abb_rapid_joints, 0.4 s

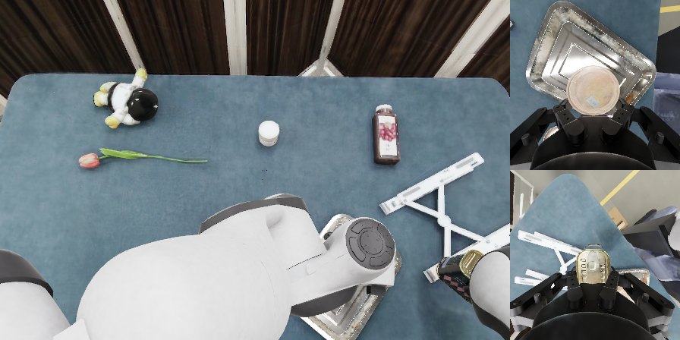R joints -19 -19 -5 -160 -3 141 60, 339 -404 180, 1 0 -100, -80 60 -1, 51. L joints -28 23 -20 -133 16 153 -14, 335 -146 49, -1 0 -100, -100 3 1, 85. Camera 236 2 843, 38 3 -93, 10 -99 1
T_ROB_R: MoveAbsJ [-19.4,-19.5,-5.4,-159.7,-2.9,140.6,59.9], vmax, fine, tool0;
T_ROB_R: g_MoveTo 50.7;
T_ROB_L: MoveAbsJ [-27.8,23.2,-20.0,-132.7,16.5,153.3,-14.3], vmax, fine, tool0;
T_ROB_L: g_MoveTo 84.7;

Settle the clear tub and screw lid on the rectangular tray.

T_ROB_R: g_MoveTo 10.6;
T_ROB_L: MoveAbsJ [-28.4,24.0,-19.5,-131.8,17.0,153.2,-15.1], vmax, fine, tool0;
T_ROB_L: g_MoveTo 84.9;
